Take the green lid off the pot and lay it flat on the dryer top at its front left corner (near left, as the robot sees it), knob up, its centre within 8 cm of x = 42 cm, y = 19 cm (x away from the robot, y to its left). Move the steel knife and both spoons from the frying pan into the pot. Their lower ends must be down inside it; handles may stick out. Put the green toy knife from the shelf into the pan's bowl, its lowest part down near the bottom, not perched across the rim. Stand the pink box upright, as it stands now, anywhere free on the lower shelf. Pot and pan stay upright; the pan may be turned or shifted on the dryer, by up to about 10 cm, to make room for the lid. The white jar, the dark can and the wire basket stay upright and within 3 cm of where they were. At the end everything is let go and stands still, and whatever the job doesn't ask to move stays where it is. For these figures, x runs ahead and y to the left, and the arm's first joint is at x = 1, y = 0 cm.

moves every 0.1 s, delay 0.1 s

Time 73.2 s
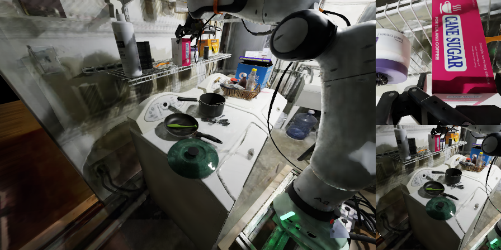C535 R493509489461576552420501440088e581497360

hold
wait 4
R505492495
R509484489
R519472477
R530463466
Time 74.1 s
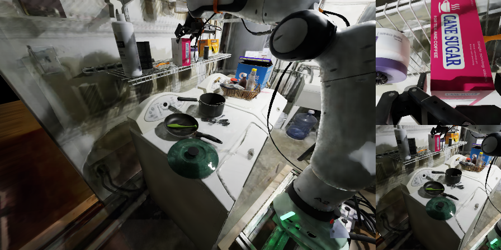C535 R493507488461576553420501440088e582495358

R541466456
R549475450
R544488453
R537499459498498499500
R525506469498498499500
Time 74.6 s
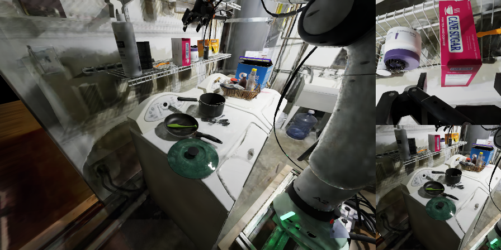C535 R506494478462576554418500442088e589486348

R515510479
R508509487
R505508491
R504505493501497501500
R504505494
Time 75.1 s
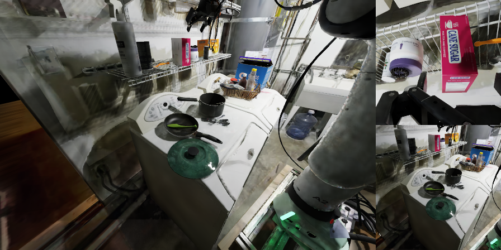C535 R508495474463577552419500442088e592482342

R503507495
R501508497
R499507499
R498505501
R498502501
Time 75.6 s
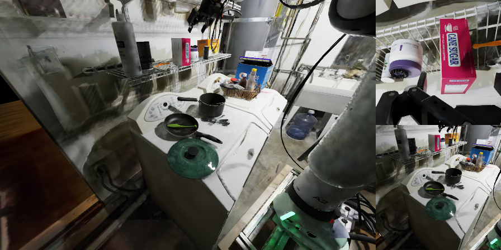C535 R510496472462576552420500440088e594481339

R498499501
R498498501
R498498501
R498498502
R499498502
R499498502
R499498502
R499499502
R499500502
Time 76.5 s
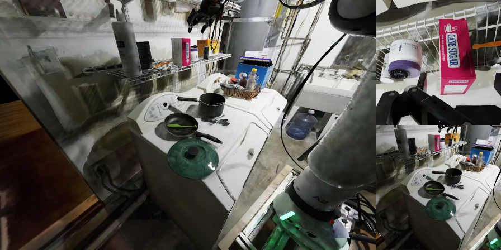C535 R510496472461576552420500440088e594481339

R499501502
R499501502
R499501501
R499501501
hold
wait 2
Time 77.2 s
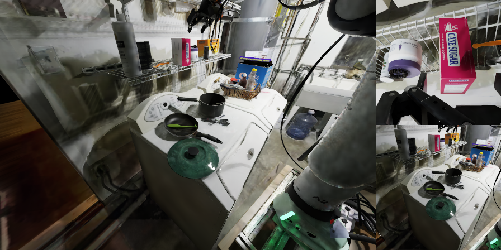C535 R509496473461576552420500440088e593481340

hold
hold
hold
hold
hold
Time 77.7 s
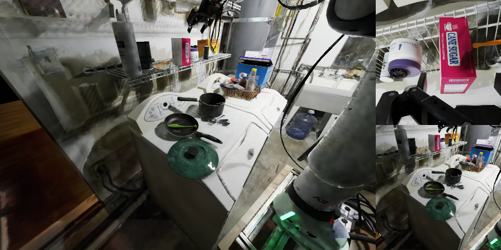C535 R509496473461576552420500440088e593481340

hold
hold
hold
hold
hold
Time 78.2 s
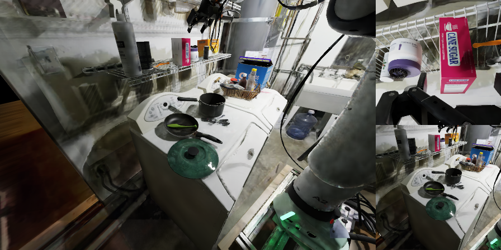C535 R509496473461576552420500440088e593481340

done
